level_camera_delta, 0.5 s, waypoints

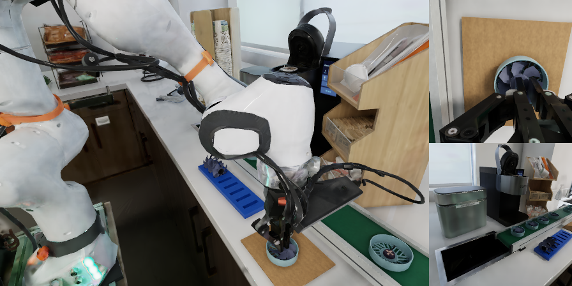R 96 447 361, 1 100 -2, -88 0 -48, 8. Camera 488, -5 48 88, 100 10 0

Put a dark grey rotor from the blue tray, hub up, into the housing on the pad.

R497501504502500502499
